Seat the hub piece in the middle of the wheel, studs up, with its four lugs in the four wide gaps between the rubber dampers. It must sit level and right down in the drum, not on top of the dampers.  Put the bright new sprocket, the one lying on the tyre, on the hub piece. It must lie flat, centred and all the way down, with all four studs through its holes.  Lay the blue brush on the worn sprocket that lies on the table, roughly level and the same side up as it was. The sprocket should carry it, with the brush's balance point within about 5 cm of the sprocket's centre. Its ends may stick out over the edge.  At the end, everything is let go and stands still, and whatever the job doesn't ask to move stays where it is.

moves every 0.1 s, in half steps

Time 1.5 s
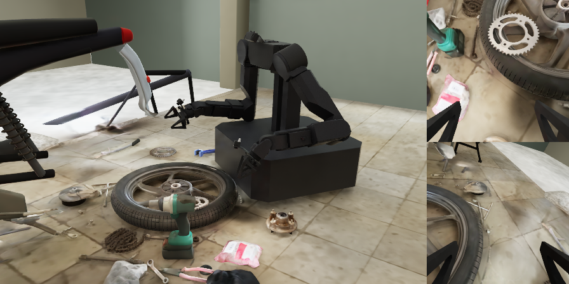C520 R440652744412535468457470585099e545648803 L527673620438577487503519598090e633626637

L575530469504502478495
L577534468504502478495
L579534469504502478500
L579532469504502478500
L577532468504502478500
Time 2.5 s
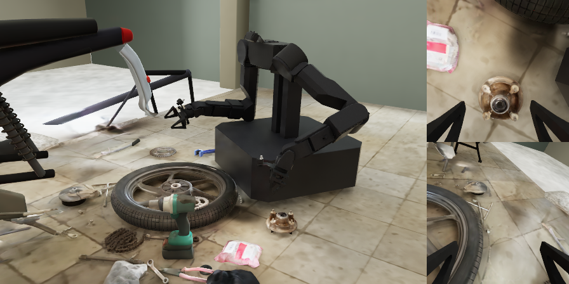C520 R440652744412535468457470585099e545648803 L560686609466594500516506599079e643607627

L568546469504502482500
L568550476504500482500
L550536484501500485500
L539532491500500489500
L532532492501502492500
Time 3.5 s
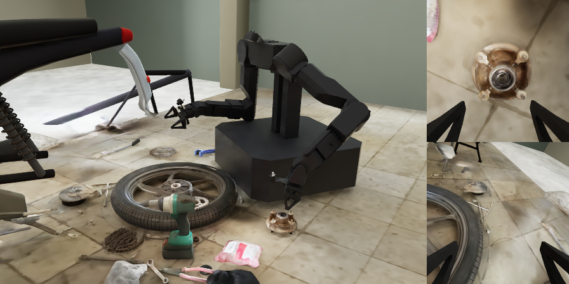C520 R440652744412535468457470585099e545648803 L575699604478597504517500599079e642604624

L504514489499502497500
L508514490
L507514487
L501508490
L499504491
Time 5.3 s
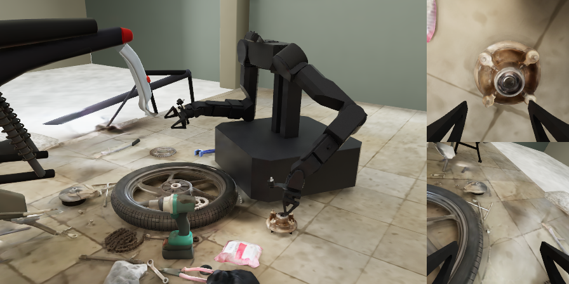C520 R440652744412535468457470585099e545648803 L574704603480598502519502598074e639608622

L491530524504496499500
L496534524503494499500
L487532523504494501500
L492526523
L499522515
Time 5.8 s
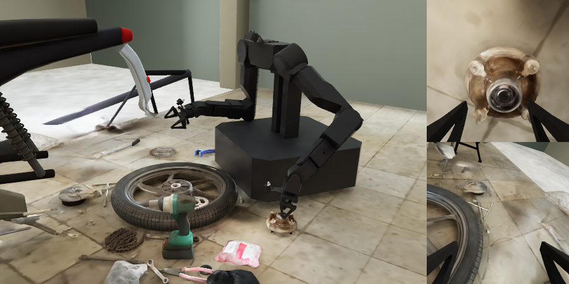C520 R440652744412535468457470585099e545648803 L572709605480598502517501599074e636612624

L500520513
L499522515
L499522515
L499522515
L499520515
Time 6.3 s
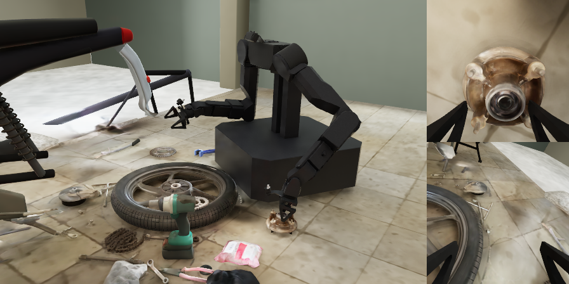C520 R440652744412535468457470585099e545648803 L572713605480598502517501599074e635614625

L501514515
L499508515
L500506513
L500506513
L500506513
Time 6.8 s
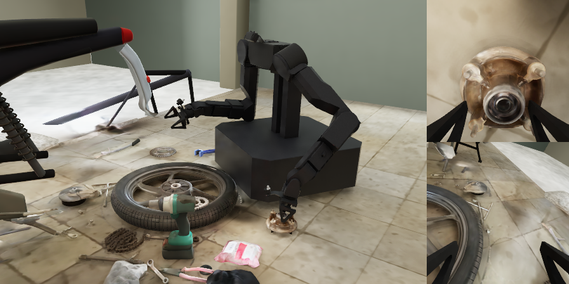C520 R440652744412535468457470585099e545648803 L572714606480598503516500599074e634615625

L500506511
L500502506
hold
hold
hold
L500500500500500500460
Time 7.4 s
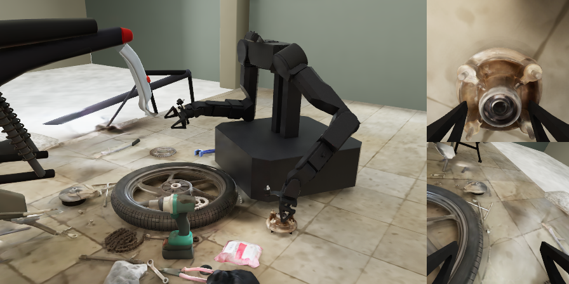C520 R440652744412535468457470585099e545648803 L572714607480598503516500599067e634616626

L500500500500500500460
L500500500500500500460
L501500498498500499460
L501500498498500499460
L501500498498500499460
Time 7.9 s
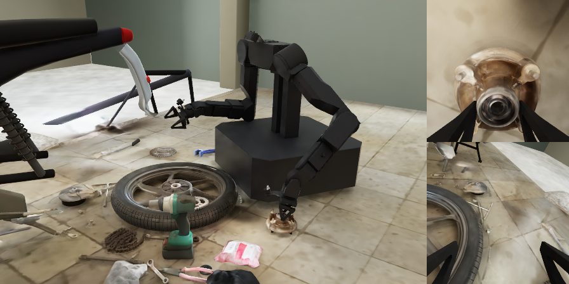C520 R440652744412535468457470585099e545648803 L572714607480598504516499599050e635615626

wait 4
L496466501
L493434502
L469408516501510504490
L434390519497520508490
L407384516494524511490
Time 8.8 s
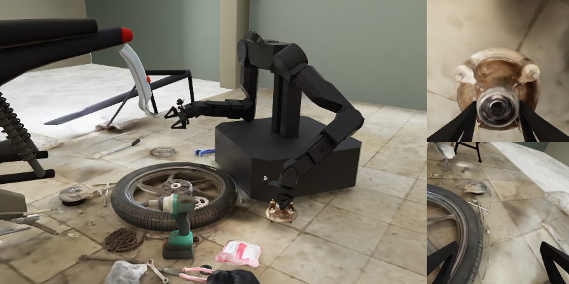C520 R440652744412535468457470585099e545648803 L569702613486599507519496598050e638612625

L402384518493524513490
L409408523496522511490
L409426523496520511490
L417440519497518509490
L419452524497516509490
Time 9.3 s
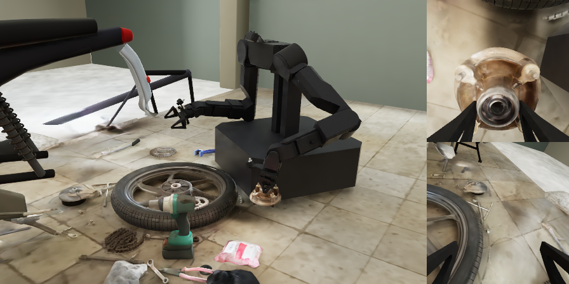C520 R440652744412535468457470585099e545648803 L553688620485599508532497595050e632613621

L418460526497516508490
L415464529499516508490
L411468534499516510490
L414476539499514508490
L414480544501514509490
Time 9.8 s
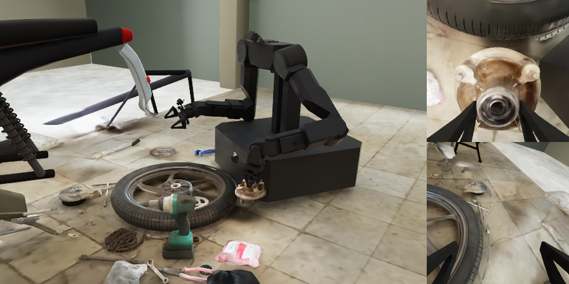C520 R440652744412535468457470585099e545648803 L537686627486599509542498590050e620620619

L439480527501510509490
L443482518498508506490
L440488519497510503490
L416484527499512508490e429516485
L437480522501508509490e449502482
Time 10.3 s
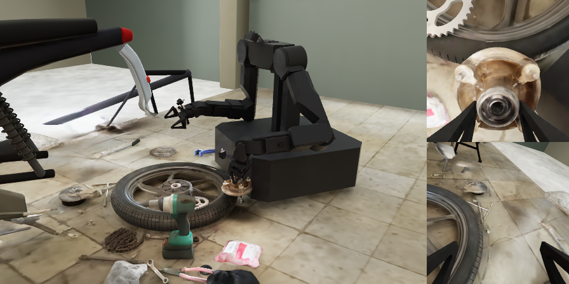C520 R440652744412535468457470585099e545648803 L524685635485598511550498587050e607626619

L445482517498510506490
L441488522499510502490
L417484530500512506490
L432478523501508509490e444502491
L444482520498508506490e446494485
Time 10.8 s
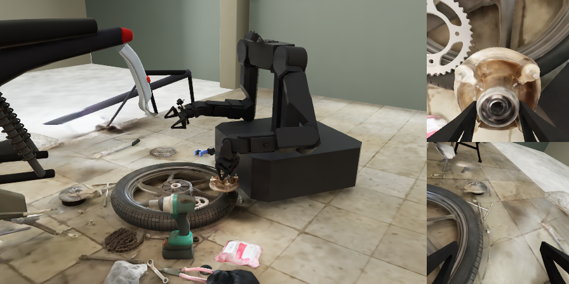C520 R440652744412535468457470585099e545648803 L511685642486598513556497582050e593629619

L445488517497510503490
L423484519498510506490
L437480516500506506490
L438482525502508507490e441492494
L438486525499510504490e433486491
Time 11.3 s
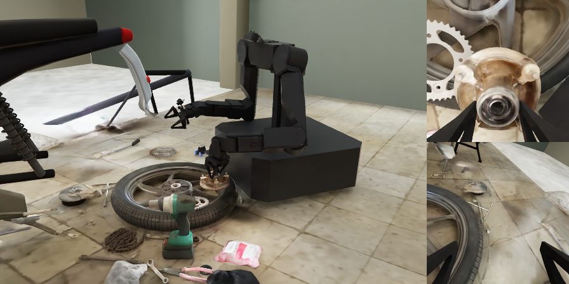C520 R440652744412535468457470585099e545648803 L501686647487598513561498579050e582630619

L423482526499512504490
L440476515500506506490
L438480525502508507490
L437488527501510504490
L418484532501510504490e414482508
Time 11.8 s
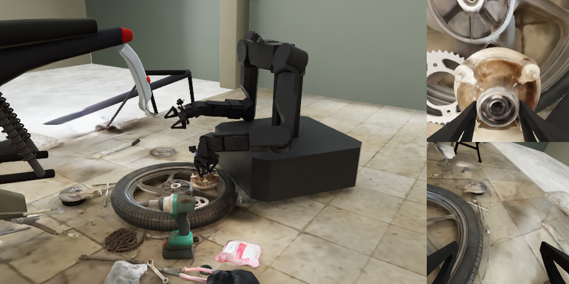C520 R440652744412535468457470585099e545648803 L488687654490599514568497573050e566629622

L435474521502508507490e437476497
L439474516500508506490
L435484521501508504490
L419484537501510504490
L436476530502508507490
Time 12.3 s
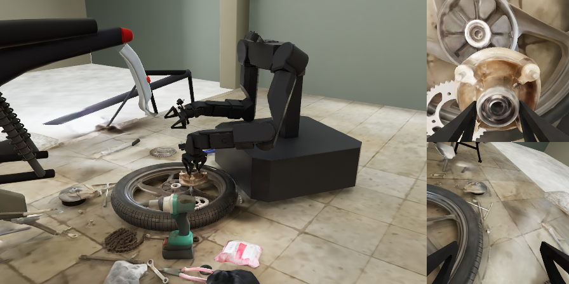C520 R440652744412535468457470585099e545648803 L475687661490598515574497567050e550626625

L437480522502506507490e441474511
L438494518501506504490e436472513
L434494513497506503490
L446486519501504504490
L453486519502502505490
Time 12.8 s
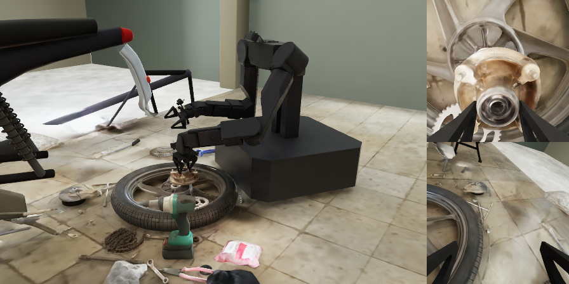C520 R440652744412535468457470585099e545648803 L465689666491598516577497564050e538623630

L458494511
L462496506
L466492507
L465486509500502506490
L466482507500502506490
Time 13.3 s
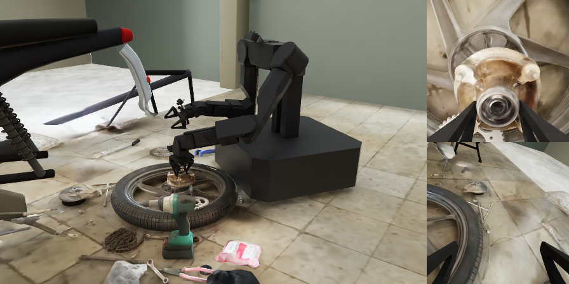C520 R440652744412535468457470585099e545648803 L461693668491598516577497564050e534622634

L466482507500500506490
L466484507500500506490
L467484509500502506490
L470480506500502506490
L473476503502500507490
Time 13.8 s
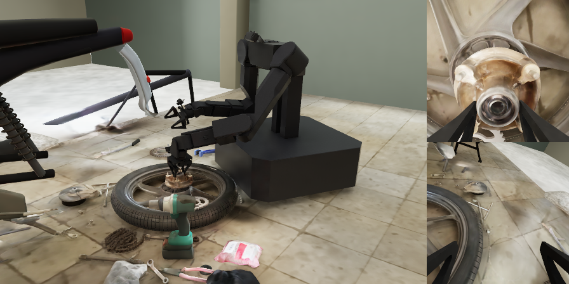C520 R440652744412535468457470585099e545648803 L459695669491598515577497564050e530621636

L477474500502500507490
L477474500500502506490
L477474500500502506490
L477474500500500506490
L480478501
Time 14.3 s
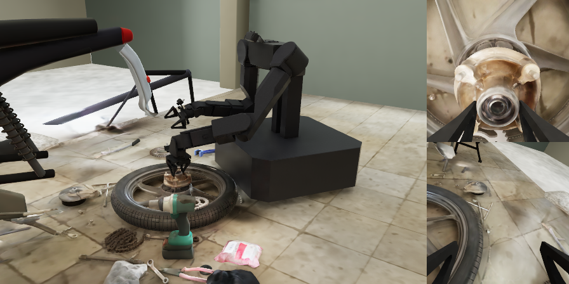C520 R440652744412535468457470585099e545648803 L457693669490598515577498564050e530620636

L490486505
L494490506
L494492504
L497494503
L497496503
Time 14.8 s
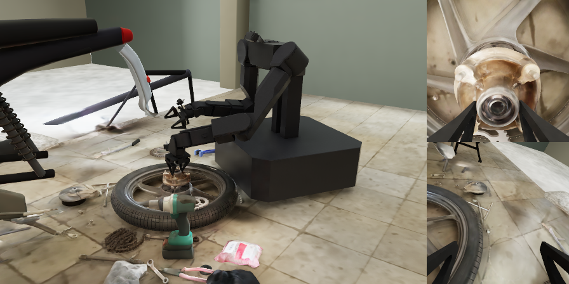C520 R440652744412535468457470585099e545648803 L456692669489598515577499564050e529620636

hold
hold
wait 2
L497506501
L496512505
L498518506501500498490
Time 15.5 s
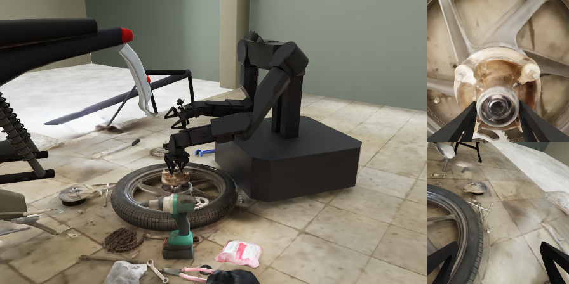C520 R440652744412535468457470585099e545648803 L454692671487598517577499564050e529620637

L503524499
L507528492
L510528491498500495490
L509522493
L506514496
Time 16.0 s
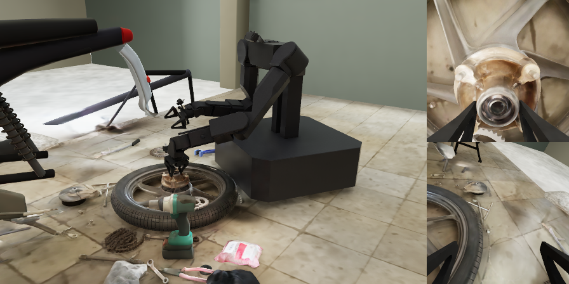C520 R440652744412535468457470585099e545648803 L454695671488598517577498564050e527620638

L504508495
L504508495
L506510494
L508510494
L508508496
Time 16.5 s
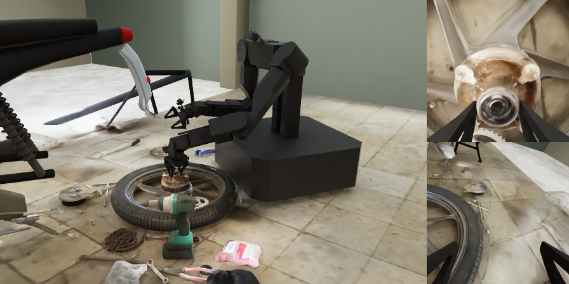C520 R440652744412535468457470585099e545648803 L454695671488598517577498564050e527619639

L505506498
L505506498
L503504497
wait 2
L503502499
L504504499
L504506499
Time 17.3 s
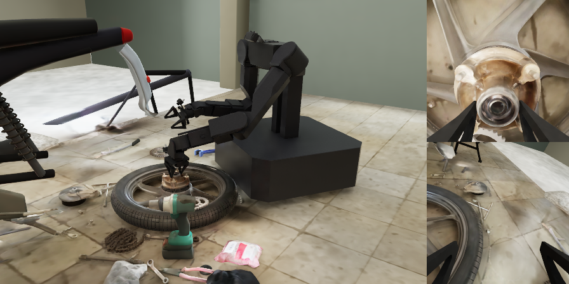C520 R440652744412535468457470585099e545648803 L455696670489598516577498563050e527619639

L504506499
L504508499
L504508499
L504510499
L504508501
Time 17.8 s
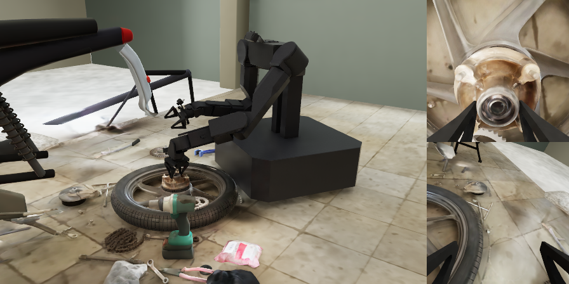C520 R440652744412535468457470585099e545648803 L455697670489598516577498564050e526619639

L503508503
L502508505
L502508505
L505508504
L505510504
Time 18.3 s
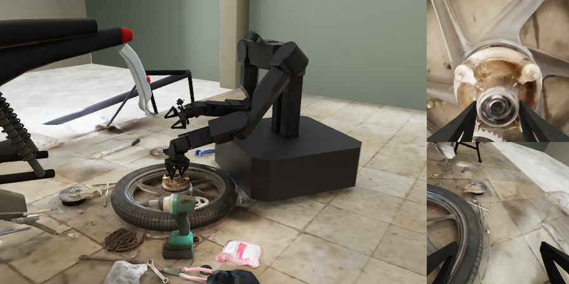C520 R440652744412535468457470585099e545648803 L455698670489598516577499564050e526619639

L505510504
L507512505
L505514504
L507514505
L505512504
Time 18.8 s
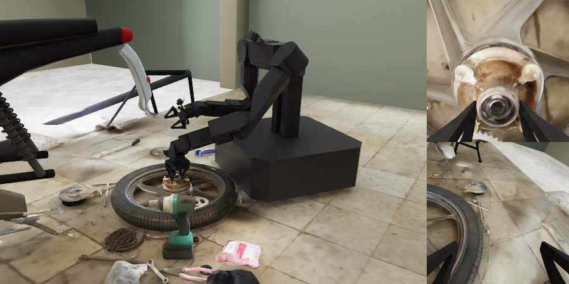C520 R440652744412535468457470585099e545648803 L455700670489598516577499564050e526619640

L503512503
L505514504
L505514504
L500500500
L500500500
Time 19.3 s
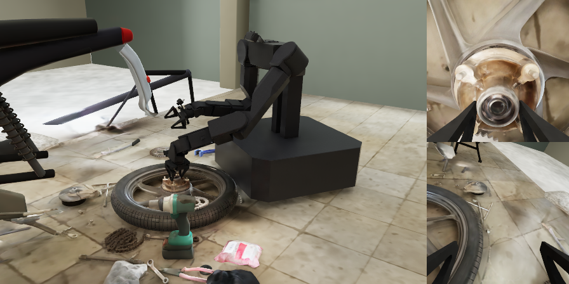C520 R440652744412535468457470585099e545648803 L455700670488598517577499563050e526619640

hold
L501504496
L501502498500500500522
L500502500500500500522
L501502498500498500520
L509510499
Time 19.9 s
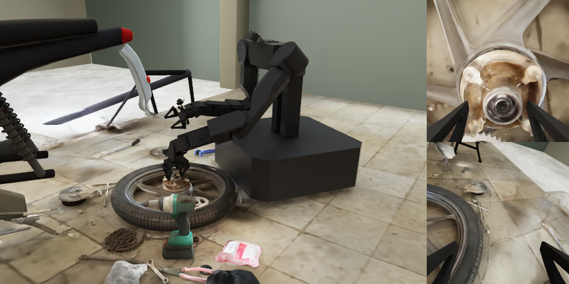C520 R440652744412535468457470585099e545648803 L454699670487598517577500563071e525619640

L513512500
L513514500
L509510499
L510508501
L508508501
L509508499
L507506498
L503502499
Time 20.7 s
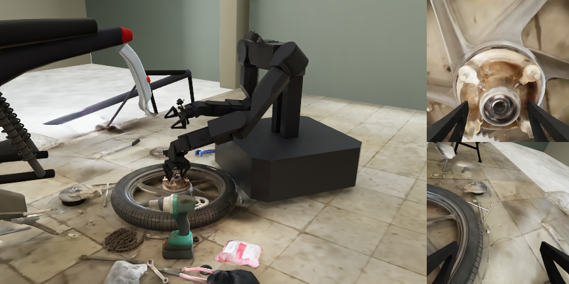C520 R440652744412535468457470585099e545648803 L455700670487598517577499563071e526619640

hold
hold
hold
L503476492498502499528
L507452487496504499528
L510452465496512501516
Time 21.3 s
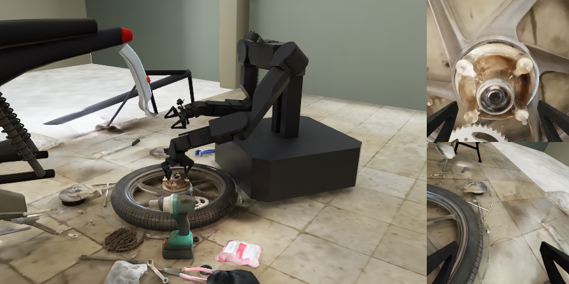C520 R440652744412535468457470585099e545648803 L457696669491598515579498561098e527619638

L516466438490518499500
L519476424486516497500
L514478420484516497500
L509474422484518498500
L507476420482520498500
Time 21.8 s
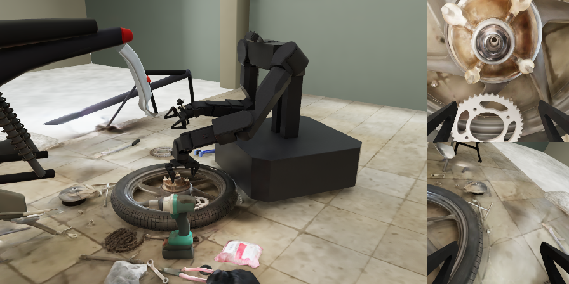C520 R440652744412535468457470585099e545648803 L465694654499600507588498547099e530615629

L502482441487512500500
L503484439487512500500
L512486432486518497500
L516484412482518496500
L506482430485510499500
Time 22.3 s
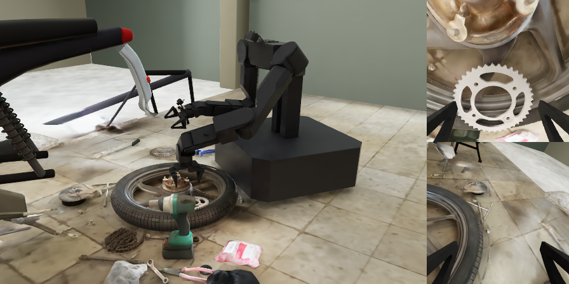C520 R440652744412535468457470585099e545648803 L471694640504600497594498534099e531610624

L500498447487510500500
L502512454490514499500
L507514451489510496500
L496500463490504499500
L490502475494504500500
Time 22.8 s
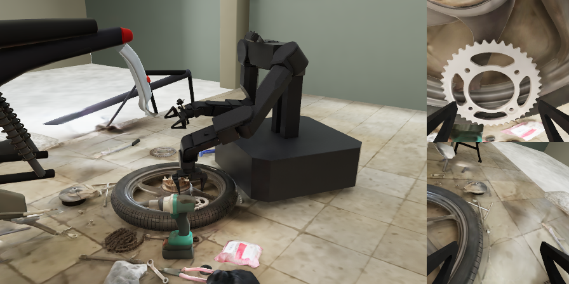C520 R440652744412535468457470585099e545648803 L475699632506599490597497525099e530608623

L487506478496504501500
L490508481494504500500
L487506489494504500500
L486502491496504501500
L483500490495502502500
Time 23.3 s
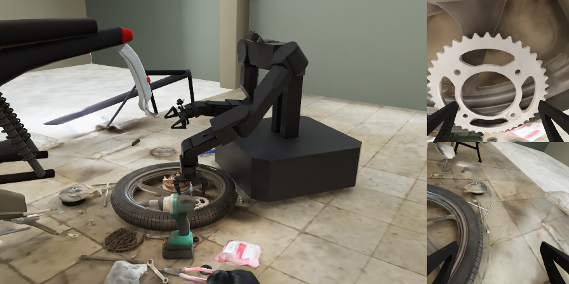C520 R440652744412535468457470585099e545648803 L476704630507599488597496522099e527608626

L481496487495502502500
L483498488495504502500
L483496490495504502500
L482490491
L479486493
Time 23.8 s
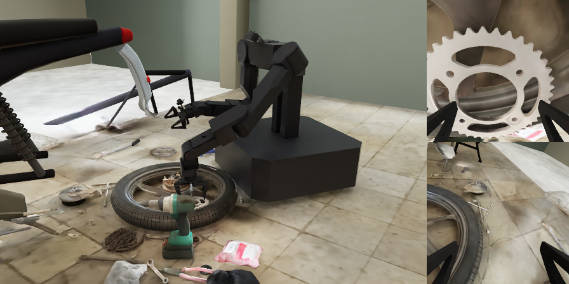C520 R440652744412535468457470585099e545648803 L477707628508599486598495521099e526608627

L479484494
L478484496
L478484496
L478484496
L484488497
